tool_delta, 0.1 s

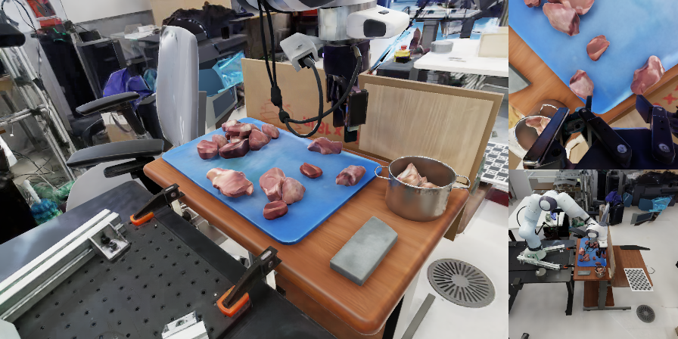R 143 269 528, 2 100 0, -7 0 100, 66. Camera 358, -6 54 84, 99 11 0

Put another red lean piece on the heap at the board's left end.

R501470488500503507501
